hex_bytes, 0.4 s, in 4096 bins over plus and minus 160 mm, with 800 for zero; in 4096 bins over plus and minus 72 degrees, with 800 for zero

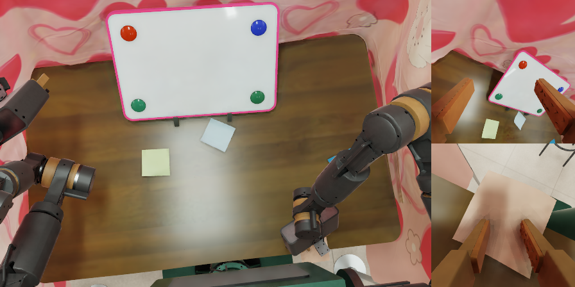R 257 1115 -73, 25 88 -41, -85 -1 -53, 26. L -351 760 244, 11 65 75, 82 -49 30, 53. Camera 1132, 0 98 17, 100 0 0

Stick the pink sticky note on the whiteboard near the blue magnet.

8877EB6EC80F800803153800800800800800800473
